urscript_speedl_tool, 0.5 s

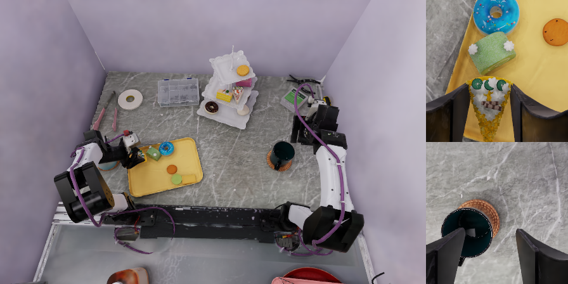R 348 799 440, 5 77 64, 100 1 -8, 63. L -291 909 410, 72 55 42, 50 0 -87, 45. Camera 972, 1 89 46, 100 -1 0

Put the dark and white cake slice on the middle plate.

speedl(in_tool([0.000, 0.000, 0.000, 0.00, 0.00, 0.00]), a=5) # right
rq_move(80) # right
speedl(in_tool([0.000, -0.001, 0.000, 0.00, 0.00, 0.00]), a=5) # left
rq_move(175) # left
